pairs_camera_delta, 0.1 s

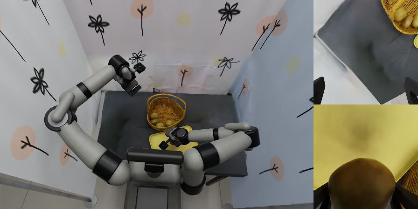R 115 216 1148, 12 43 89, -65 -64 40, 62. L -143 -91 953, 0 24 97, 70 69 -17, 89. Camera 1197, 2 -51 -86

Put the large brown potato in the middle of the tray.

R: position x=+2 y=+25 z=+31 rotation rx=+0.8 ry=+0.0 rz=+0.1 grip=-6 | L: position x=+0 y=+2 z=+1
